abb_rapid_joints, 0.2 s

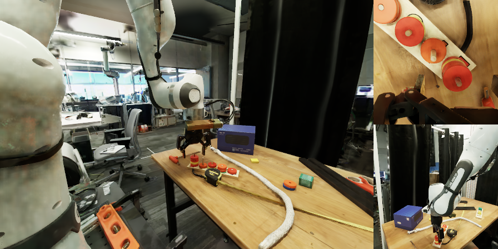R joints 16 16 0 -137 1 153 -51, 483 141 52, -1 -1 -100, -92 40 0, 82. Camera 64 -308 327, 63 75 -20, 76 -65 -3
MoveAbsJ [16.0,16.5,0.3,-136.6,1.1,152.8,-51.2], vmax, fine, tool0;
g_MoveTo 82.0;

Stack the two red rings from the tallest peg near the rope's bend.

MoveAbsJ [15.8,16.8,0.3,-136.8,1.2,153.6,-51.5], vmax, fine, tool0;
